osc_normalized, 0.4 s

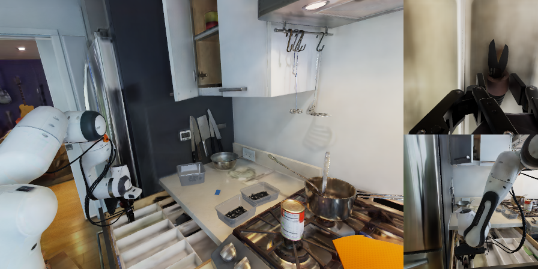R 465 369 -132, 0 0 -100, 33 94 0, 36. Camera 6 -579 580, 75 62 -25, 62 -78 -9

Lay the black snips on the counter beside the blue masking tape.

[0.000, 0.004, 0.003, 0.000, 0.000, 0.000, 0.17]
